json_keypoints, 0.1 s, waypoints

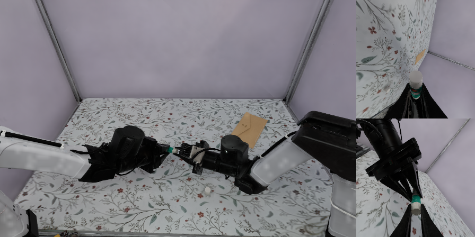R 257 9 136, 39 91 -9, 80 -29 53, 18. L 271 50 130, 64 -63 -45, 49 -12 86, 18. Camera -175 -7 646, 76 2 -65, 2 -100 -2
{"right": {"points": [210.2, -100.8, 147.3, 242.3, 14.4, 126.0, 272.5, 3.5, 146.2]}, "left": {"points": [195.2, 125.7, 184.4, 280.9, 48.2, 146.9, 262.1, 52.7, 114.0]}}

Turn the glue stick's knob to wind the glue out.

{"right": {"points": [210.3, -103.3, 144.4, 242.9, 12.2, 129.0, 271.5, 0.5, 134.2]}, "left": {"points": [196.6, 126.4, 186.1, 278.3, 49.9, 141.8, 268.7, 52.2, 124.4]}}
